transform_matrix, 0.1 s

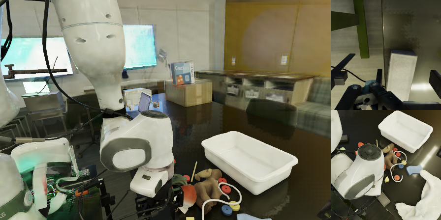R 368 -71 83, -3 1 -100, 100 -8 -4, 72. Camera 261 -432 555, 36 88 -30, 92 -40 -7
matrix: 0.076 0.996 -0.035 0.368 0.997 -0.076 0.006 -0.071 0.003 -0.035 -0.999 0.083; gripper: 0.072

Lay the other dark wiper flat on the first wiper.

matrix: 0.126 0.992 0.000 0.366 0.992 -0.126 0.002 -0.094 0.002 0.000 -1.000 0.091
